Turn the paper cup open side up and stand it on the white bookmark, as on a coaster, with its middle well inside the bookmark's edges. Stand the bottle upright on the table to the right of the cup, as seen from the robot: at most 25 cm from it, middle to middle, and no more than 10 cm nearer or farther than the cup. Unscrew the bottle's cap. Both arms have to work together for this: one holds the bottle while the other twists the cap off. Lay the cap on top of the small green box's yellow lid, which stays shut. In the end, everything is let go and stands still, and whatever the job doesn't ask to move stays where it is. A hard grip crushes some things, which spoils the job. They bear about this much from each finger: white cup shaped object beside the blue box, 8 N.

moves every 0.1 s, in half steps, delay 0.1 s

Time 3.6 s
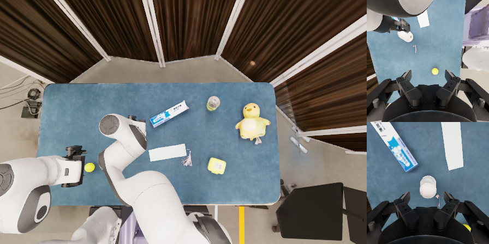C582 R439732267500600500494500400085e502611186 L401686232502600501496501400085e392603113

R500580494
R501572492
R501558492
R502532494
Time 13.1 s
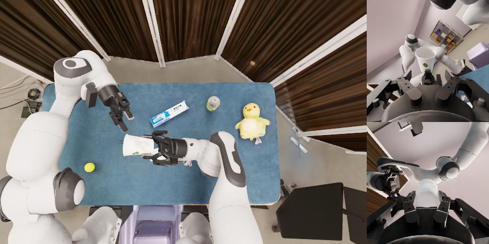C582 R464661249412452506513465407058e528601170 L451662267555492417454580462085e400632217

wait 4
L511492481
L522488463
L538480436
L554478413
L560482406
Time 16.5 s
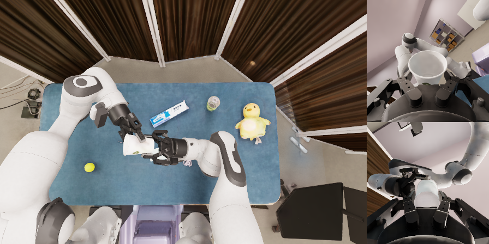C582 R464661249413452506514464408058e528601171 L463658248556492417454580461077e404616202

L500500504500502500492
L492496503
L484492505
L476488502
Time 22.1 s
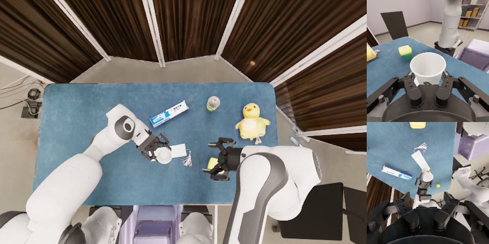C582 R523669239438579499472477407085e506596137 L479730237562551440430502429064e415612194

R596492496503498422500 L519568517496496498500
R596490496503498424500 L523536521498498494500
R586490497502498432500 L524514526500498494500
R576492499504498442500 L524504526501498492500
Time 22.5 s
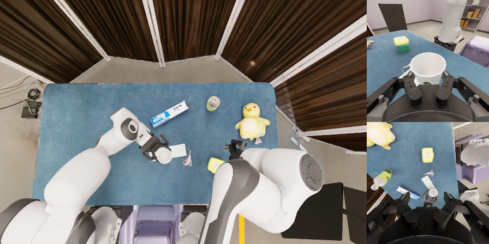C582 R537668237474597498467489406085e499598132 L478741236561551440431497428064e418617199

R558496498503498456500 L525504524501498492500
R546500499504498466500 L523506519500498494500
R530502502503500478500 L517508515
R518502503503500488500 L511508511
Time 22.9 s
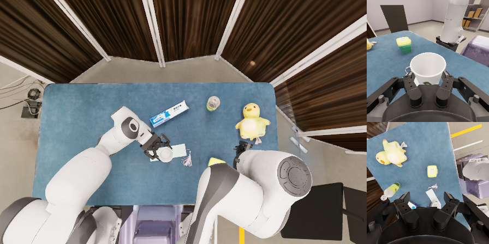C582 R545667236496600498466497406085e494600130 L480740238562551441431499427064e419617199

R512502507503500492500 L506506506
R509500509
R507500508
R505500508 L498494498
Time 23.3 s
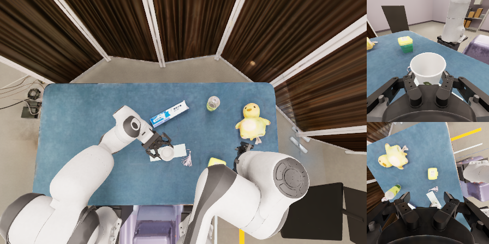C582 R547667235499600499466498406085e493600129 L481742239563550441432500427064e419619201

R503502508 L498492496
R502502506 L498492496
L498492494
L498492494
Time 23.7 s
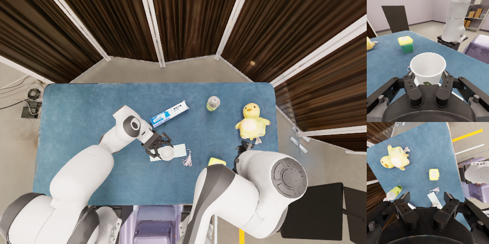C582 R547667236500600500466500406085e493600129 L481742239563550441432500427064e419619201

L498492496
L498494496
L498494498
L498496498
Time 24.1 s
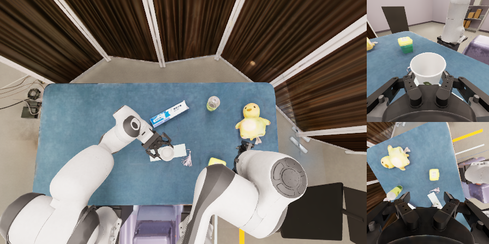C582 R547667236501600500466500406085e493600129 L481742239563550440431500427064e419619201

L498496498
L498498498
L496500496
L496502496
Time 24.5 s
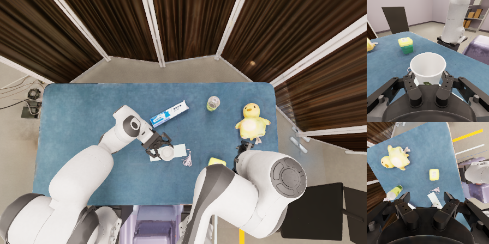C582 R547667236501600500466500406085e493600129 L481741239563550441431500427064e419619201

L496502496
L498502496
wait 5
L500516500498500498500
L502530500496500496500
L504544502494500494500
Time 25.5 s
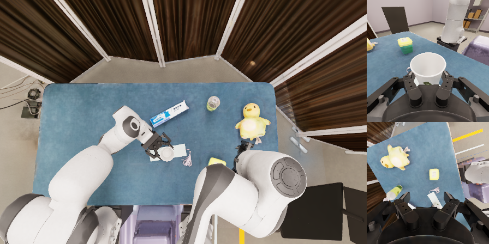C582 R547668236500600500466500406085e493600129 L481741238563550440431500427064e419619201

L506558504493500492500
L510556507495500492500
L511550511497502492500
L513542515498502494500
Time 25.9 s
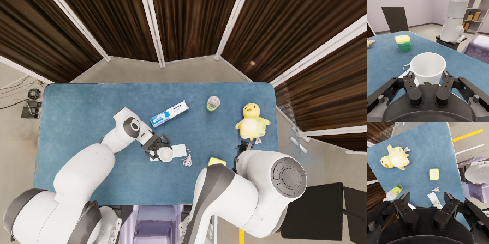C582 R547668236500600500466500406085e493600129 L480747237564548439432498427064e420622204

L515536517498500494500
L515528517498500494500
L513522517
L511518517
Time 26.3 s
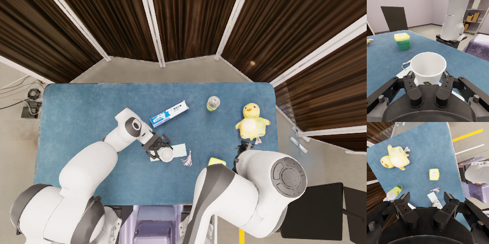C582 R547668236500600500466500406085e493600129 L480750237564547439431498427064e420624206

L511516517
L511514515
L511512513
L507510508
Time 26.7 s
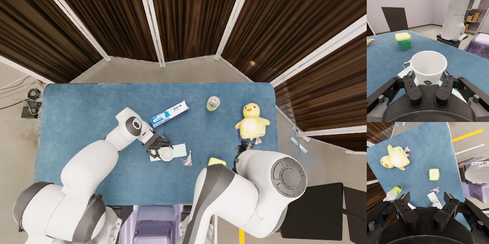C582 R547668236500600500466500406085e493600129 L481751238564546439431499427064e421626207

L504506504
hold
hold
L500494498
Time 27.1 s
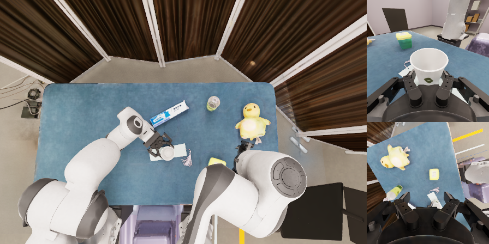C582 R547668236500600500466500406085e493600129 L482753239565545438431500427064e421628209

L498494498
L498496498
L498496498
L498496498
L498496498
L498496498
L498496498
L498496498502500500521
L498496498502500500521
L498498496500500500518
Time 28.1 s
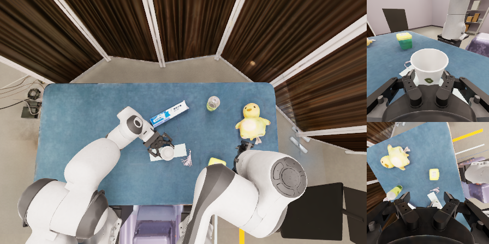C582 R547668236500600500466500406085e493600129 L482752239565545438431500427072e421628209

L498500496500500502509
L481498511
L466492526
L440478556500498500500
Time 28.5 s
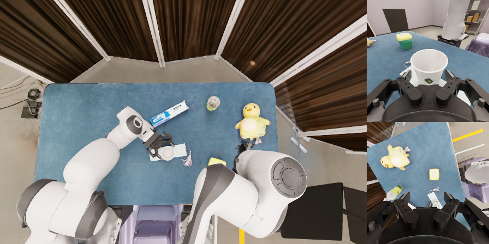C582 R547667236500600500466500406085e493600129 L481752240565545439432500427085e420628209

L421466581
L448432593500488500500
L486406593502478500500
L540402591500468500500
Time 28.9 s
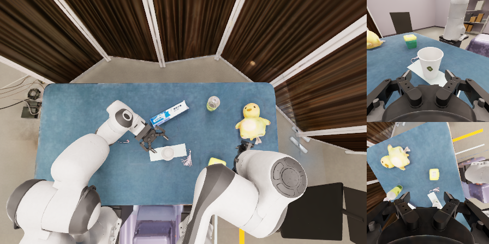C582 R547667236500600500466500406085e493600129 L473746250569544443436502424085e415626209

L580406591500462500500
L606434597498458500500
L616466606500456502500
L621494612500456502500
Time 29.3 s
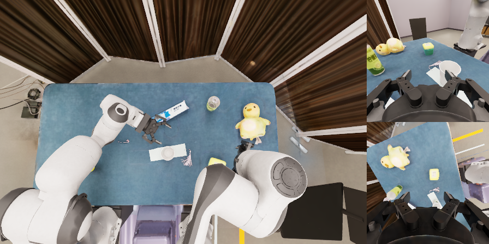C582 R547667236500600500466500406085e493600129 L482730264581542458452505413085e413621206

L621510616500458502500
L623520622498458502500
L622526628498458500500
L624528630498458500500
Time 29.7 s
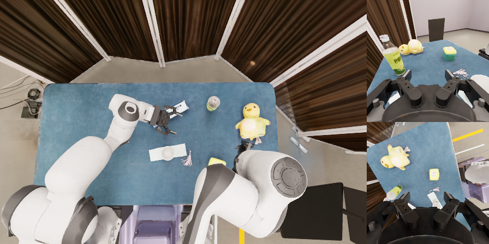C582 R547667236500600500466500406085e493600129 L499727279588541477472507404085e417623206

L624528632498458498500
L617526622498462498500
L607526613498466498500
L586526594498472500500
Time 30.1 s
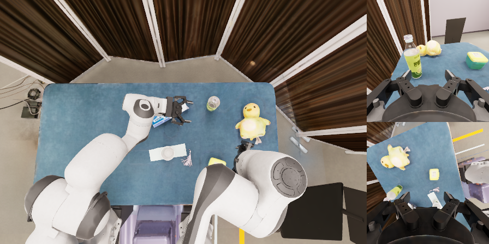C582 R547667236500600500466500406085e493600129 L515728294592539495492508401085e423630209

L569524579498478500500
L546522557498486502500
L530520540498490502500
L520518529498492502500
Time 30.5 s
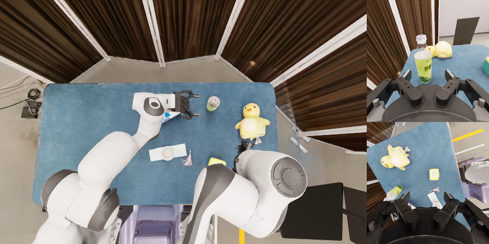C582 R547667236500600500466500406085e493600129 L523728302592538504500509400085e427636212

L517518523498494502500
L517518519496494502500
L517516517496496502500
L515516515
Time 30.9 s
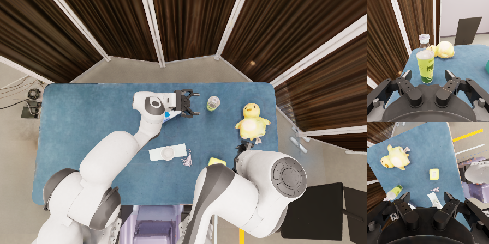C582 R547667236500600500466500406085e493600129 L523729304592538505502508400085e428638212

L511512511
L508506506
hold
hold
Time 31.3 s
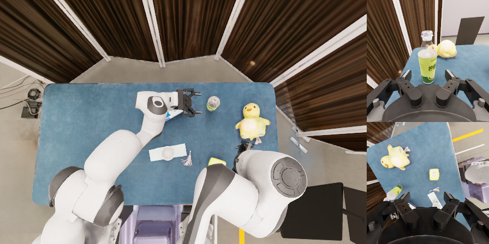C582 R547667236500600500466500406085e493600129 L525731306592539505503507400085e429640213

L496496498
L494498498
L494500496
L494500496
L494500496
L494500496
L494500496
L494500496
L512508497
L530518498498500500500
L556528502
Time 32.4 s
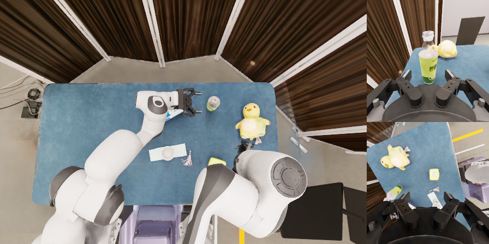C582 R547667236500600500466500406085e493600129 L526731306592539506503507400085e430641213

L578540505496500500500
L589542512
L591542516
L575534519
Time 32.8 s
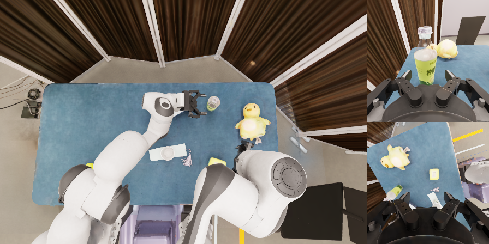C582 R547667236500600500466500406085e493600129 L534735305592539505503505400085e433646214

L559528520
L539518520
L525510520
L517504517
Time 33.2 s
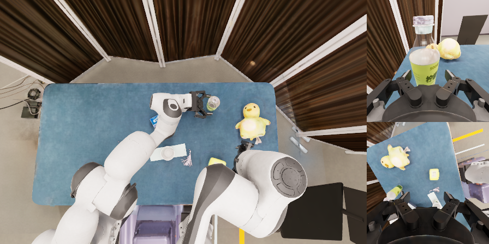C582 R547667236500600500466500406085e493600129 L541739305592539504503505400085e437653214

L513502513
L511502511
L510504507
L508504504
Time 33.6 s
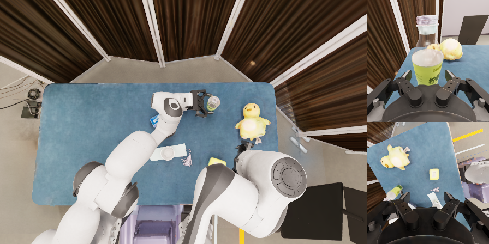C582 R547667236500600500466500406085e493600129 L542739307592539505503505400085e437655215

L504504502
hold
hold
L498496500
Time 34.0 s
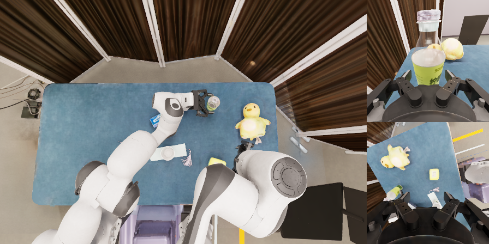C582 R547667236500600500466500406085e493600129 L543740307592539505503505400085e438656215

L498496500
hold
hold
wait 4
R492510507500504500500 L498498498500500500460
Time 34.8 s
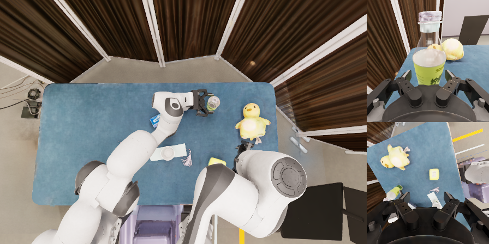C582 R547667236500600500466500406085e493600129 L543739307592538505503505400085e438656215

R481522517500508500500 L498498498500500500460
R479526521500508500500 L498498498500500500460
R477526523502508500500 L498500498500500500460
R480524525504506500500 L498498498500500500460
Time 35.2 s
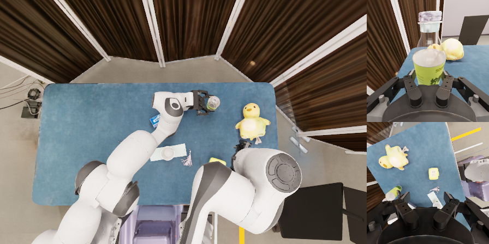C582 R545669237500600498464498407085e493600130 L543739307592538505503505400059e438656215

R483524523504506500500 L498500498500500500460
R483524523506506500500 L498474496500500500460
R483524523506508500500 L498450496500500500460
R483524523506508502500 L488432465
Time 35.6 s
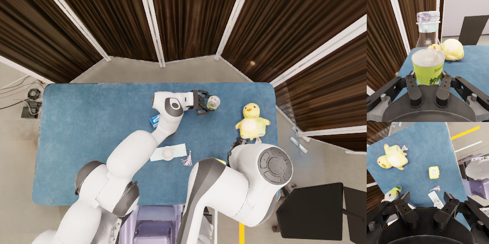C582 R543671239501600497461498408085e494599131 L543738308592538505503505400055e437655215

R481526523506508502500 L478424432
R479528523506508502500 L463446389
R476530525506508502500 L451468357
R474530524506508502500 L440488338
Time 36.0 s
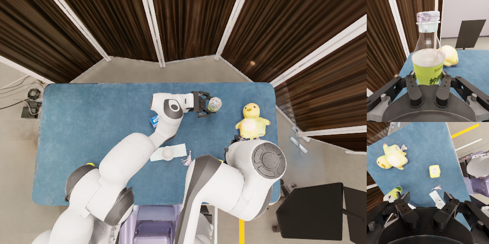C582 R542674241501600497458498409085e495599133 L543729301593538504503504400055e435645212

R474532524506508502500 L433498327
R474534526508508503500 L429500329
R474534526508510503500 L428496333
R472538526508510504500 L433500355
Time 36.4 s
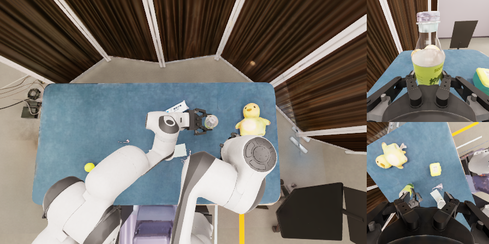C582 R539676244502600497456498410085e496599134 L537730277592538503502503400055e431629204

R470538528506512504500 L440506376
R464546532506514502500 L453514421
R460552538506516502500 L467520456
R453564545506518502500 L479524487
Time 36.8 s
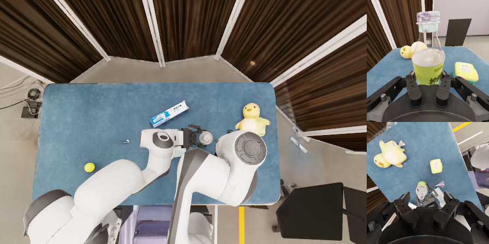C582 R535681247502600497451498413085e497598137 L531733259592540503502503400055e428620198

R449572551506520504500 L488524503504496496490
R453582549506520504500 L493526510504496496490
R459588544506520504500 L499530512504496496490
R476584529504514502500 L501526512504498494490
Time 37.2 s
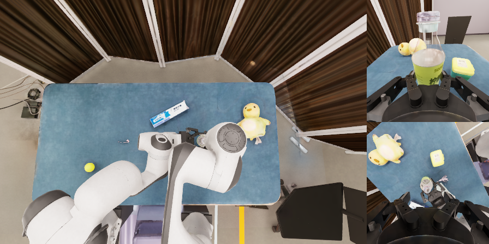C582 R528689254501600498444499417085e500597141 L528737257591541503502503400055e427620198

R491576517504510502500 L503518514504498494490
R503552508504506500500 L505508516504496494490
R508532504 L507502518504496492490
R510518503 L507500518504496492490
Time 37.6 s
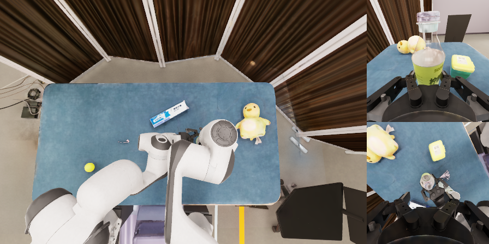C582 R525699256499600498441498419085e504597146 L528739256591542503501503400055e428621199

R508512503 L507500518504496492490
R508510501 L507500516502498494490
R508510501 L505502514
R506510498 L503502510
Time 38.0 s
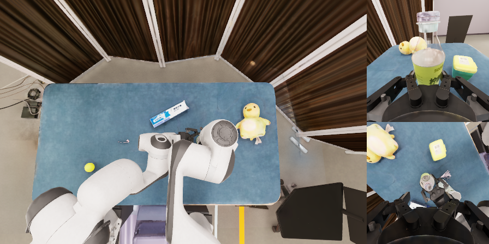C582 R525699257499600499440498420085e504597147 L528739257592540504503504400055e428622199

R506506496 L502500506
R504502496
R502498498
R502496498
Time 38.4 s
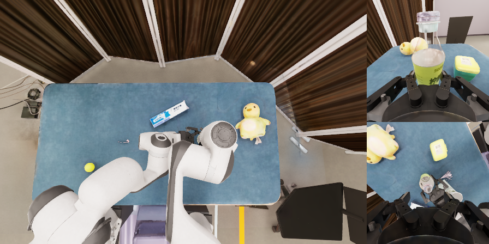C582 R526701257499600500440499420085e504597147 L529739258592539505503505400055e428623200

R500496498
hold
hold
hold
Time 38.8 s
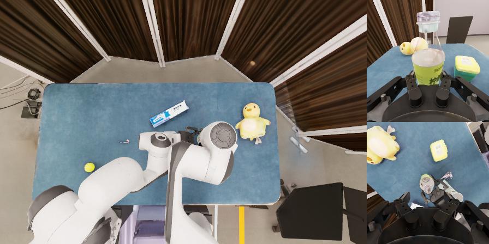C582 R526700257500600500440500420085e503597146 L529739259592539505503505400055e428623200

hold
hold
hold
R500514498500500502463
R500526496500500502463
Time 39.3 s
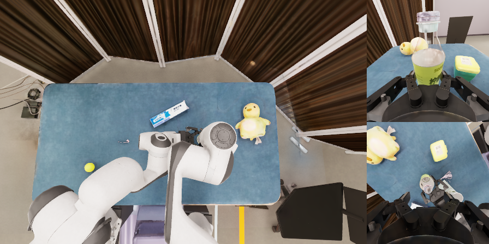C582 R526700257501600500440500420084e503597146 L529739259592539505503505400055e428623200

R500532496500500502466
R500534500500500502474
R498532502500500502483
R498528506500500502492
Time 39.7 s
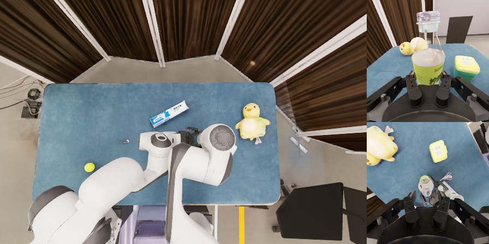C582 R526704255501600500440500420052e503597146 L529739258592539505503505400055e428623200

R500522506
R499522508
R499522508
R499522508
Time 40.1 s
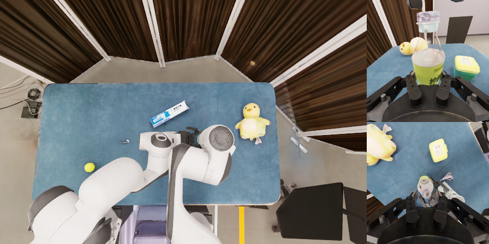C582 R526707255501600500440500420048e504597147 L529739258592539505503505400055e428623200

R499518508
R499512508
R499508508
R499506508
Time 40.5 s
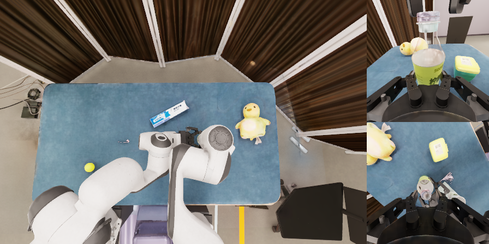C582 R526708255501600500440500420048e505597148 L529739259592539505503505400055e428623200

R499506508
R499506508
R500506506
R500504506
R500502504
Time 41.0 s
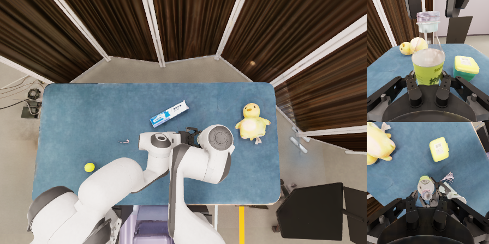C582 R526709255500600500440500420048e506596149 L529739258592539505503504400055e428623200

R500498504
R500496504
R500496504
R500496502
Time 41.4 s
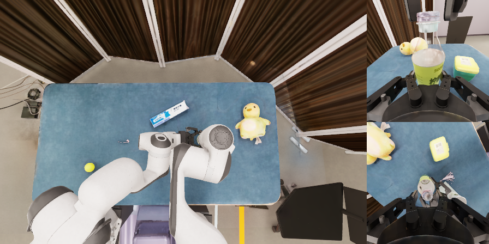C582 R526710256500600500440500420048e506596149 L529739258592539505503504400055e428623200

hold
hold
R498500498500500500460
R498500498500500500460
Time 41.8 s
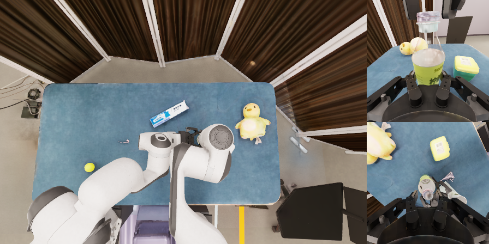C582 R526709256500600500440500420046e506596149 L529739258592539505503504400055e428623200

R498500498500500500460
R498500498500500500464
R500498500500500500472
R502500500500500500474
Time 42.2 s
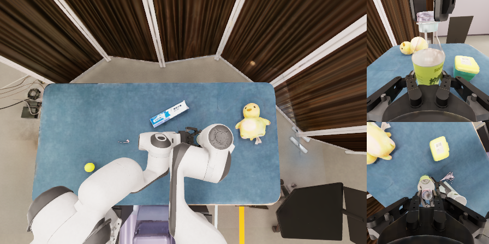C582 R526709256500600500440500420026e506596149 L528739258592539505504504400055e428622200

R502498500500454500474
R502498502500408500474
R502498504500370500490
R502500504500352502490
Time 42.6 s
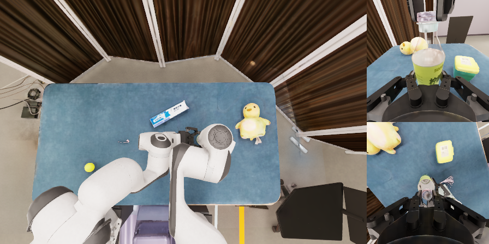C582 R526709256501600500461500408026e507596149 L528739258592539505503504400055e428622200

R502500506500346502490
R500500506500342502490
R497500508500340502490
R496500508500340502490
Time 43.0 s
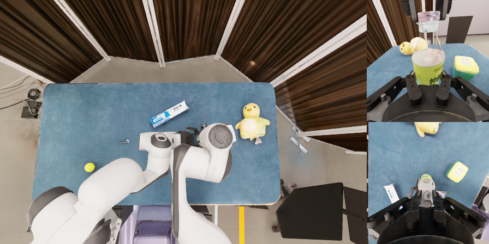C582 R526709256501600500535499406026e510596149 L529739258592539505503504400055e428622200

R496500508500340502490
R496500506500340502490
R494500506500340502490
R494502504500340502490
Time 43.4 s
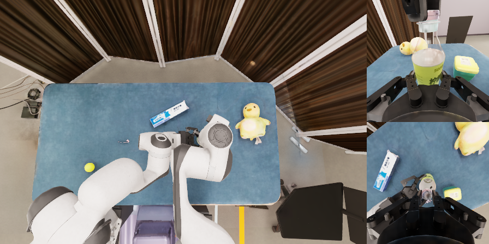C582 R526709257501600500591499460026e512596149 L529739258592539505503504400055e428622200

R494502504500340502490
R496504502500340502490
R496502502500340502490
R496502500500338502490
